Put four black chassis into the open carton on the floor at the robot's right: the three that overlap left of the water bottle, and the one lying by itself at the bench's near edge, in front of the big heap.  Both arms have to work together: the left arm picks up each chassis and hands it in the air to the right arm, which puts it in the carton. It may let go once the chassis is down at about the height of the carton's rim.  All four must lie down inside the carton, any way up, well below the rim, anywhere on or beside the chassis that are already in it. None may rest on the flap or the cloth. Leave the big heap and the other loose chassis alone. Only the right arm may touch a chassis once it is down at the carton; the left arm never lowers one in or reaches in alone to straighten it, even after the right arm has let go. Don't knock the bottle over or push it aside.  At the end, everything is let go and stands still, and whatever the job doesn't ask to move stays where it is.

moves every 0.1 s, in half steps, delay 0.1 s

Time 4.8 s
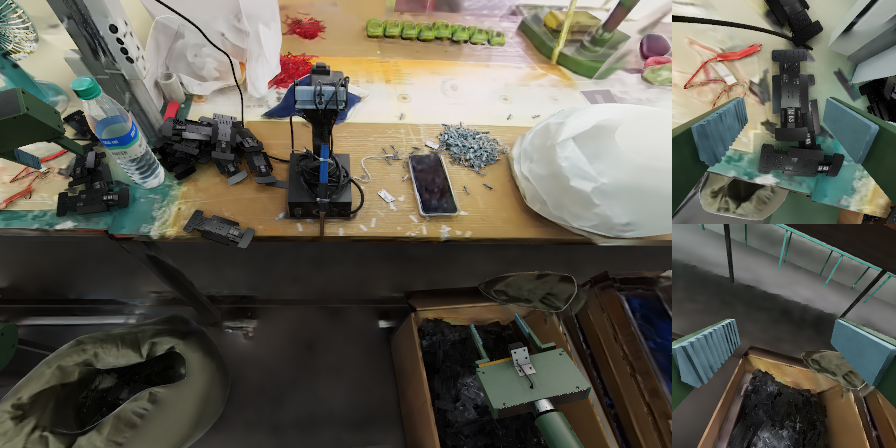C559 R588662291494538592594470518086e620656148 L374616357498592539594488532072e375607269

hold
hold
hold
L500504502
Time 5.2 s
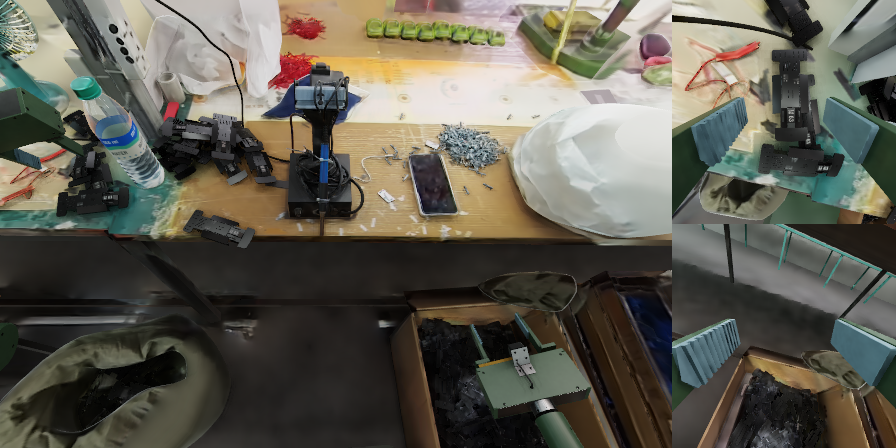C559 R588662291494538592594470518086e620656148 L374616357498592539594488532072e375608269

L502506504504500500500
L502508504506500502500
L502510502
L502508504504500500500
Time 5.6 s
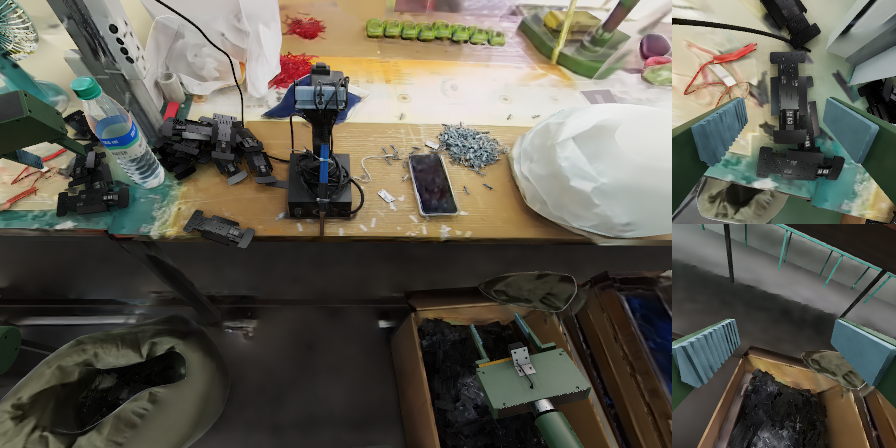C559 R588662291494538592594470518086e620656148 L375617357498591541594488532072e375610269

L504508504
L502510504504498502500
L502506504
L504508504504500502500
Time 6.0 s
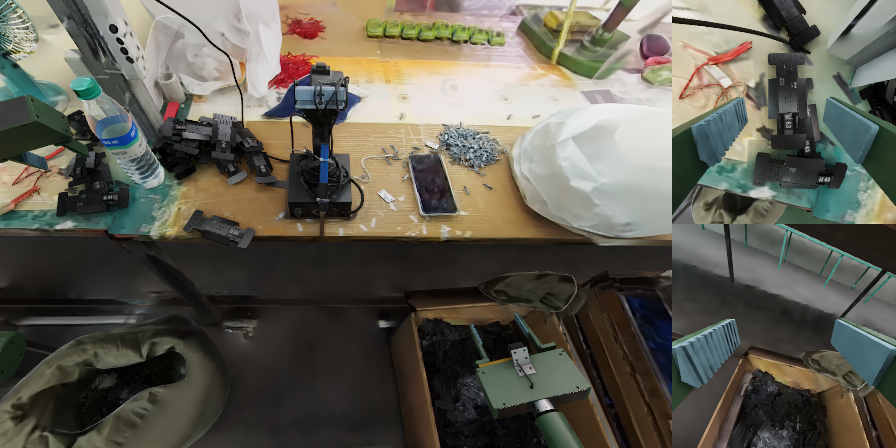C559 R588662291494538592594470518086e620656148 L375619358497590544594488532072e375612268

L504508504
L502510504504500500500
L502508504
L502510504504498502500
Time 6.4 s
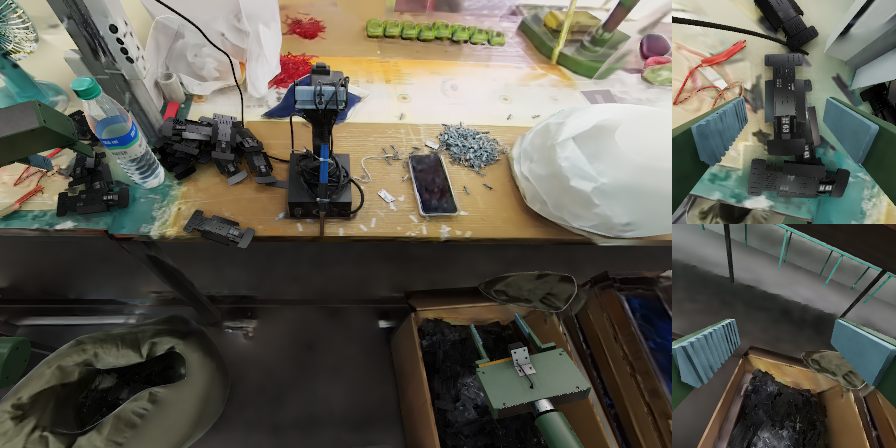C559 R588662291494538592594470518086e620656148 L376620359496588546594488531072e376615267

L502510504
L502510502504500500500
L500508504
L500510504502500502500
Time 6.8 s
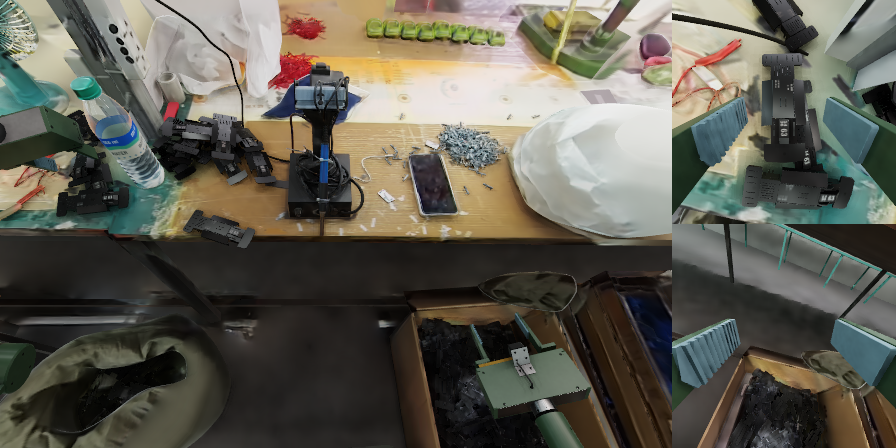C559 R588662291494538592594470518086e620656148 L377622360495587549594488531072e376617266

L500508504
L500510504
L500508502502500500500
L500508502
